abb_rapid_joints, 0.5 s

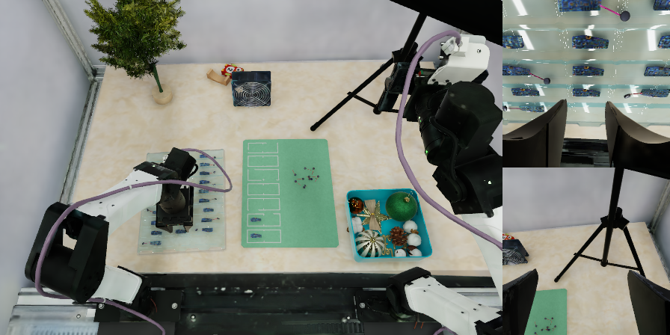R joints 21 56 78 -28 24 4, 315 -265 424, 99 -7 -11, -8 -100 -4, 86. L joints -22 82 44 -45 -5 -25, 193 225 32, 13 3 -99, 5 -100 -2, 40. Camera -155 16 959, 49 2 -87, 0 -100 -2
T_ROB_R: MoveAbsJ [20.5,56.2,78.1,-27.6,24.3,4.3], vmax, fine, tool0;
T_ROB_R: g_MoveTo 86.2;
T_ROB_L: MoveAbsJ [-22.5,82.1,43.5,-44.8,-4.8,-24.9], vmax, fine, tool0;
T_ROB_L: g_MoveTo 39.6;

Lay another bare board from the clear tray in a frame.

T_ROB_L: MoveAbsJ [-21.5,81.7,43.3,-44.2,-3.4,-23.7], vmax, fine, tool0;
T_ROB_L: g_MoveTo 39.1;
